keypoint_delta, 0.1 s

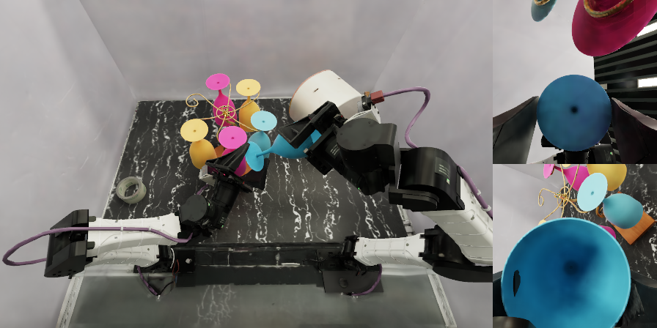R 97 416 308, -37 36 86, 63 77 -5, 79. L 6 489 315, 41 -25 88, -61 -79 6, 75. Camera 852, -2 86 51, 100 3 0

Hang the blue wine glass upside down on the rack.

R501499500503495499486492501 L500500500516517499488490501
